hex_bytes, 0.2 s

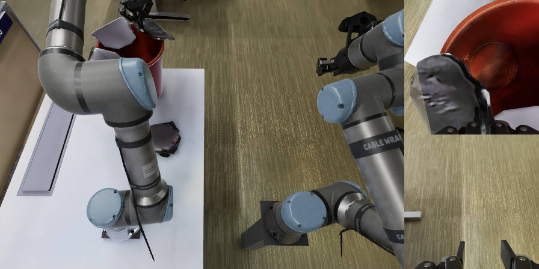R 391 566 530, 2 88 47, 100 -1 -4, 44. L -239 642 844, 0 100 1, -87 1 -50, 9. Camera 1763, 1 88 48, 100 -1 0

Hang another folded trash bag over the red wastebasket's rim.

8008008008008008007DE80E85287C800800800FFC
